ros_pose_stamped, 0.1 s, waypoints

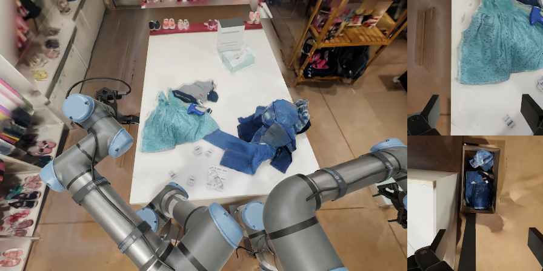R -19 -699 293, 0 1 -100, -99 -11 0, 87. L 375 293 400, 45 -3 -89, -2 -100 2, 87. Camera -100 -7 1069, 50 -3 -86, -7 -100 0
right_pose: {position: {x: -0.0189, y: -0.6986, z: 0.2934}, orientation: {x: -0.744, y: 0.668, z: 0.002, w: 0.003}}
right_gripper: {position: 0.0868}
left_pose: {position: {x: 0.3755, y: 0.2932, z: 0.3997}, orientation: {x: 0.973, y: -0.007, z: 0.231, w: 0.013}}
left_gripper: {position: 0.0871}

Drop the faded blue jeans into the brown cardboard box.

right_pose: {position: {x: 0.0216, y: -0.7188, z: 0.2949}, orientation: {x: -0.781, y: 0.624, z: -0.004, w: 0.032}}
right_gripper: {position: 0.0875}
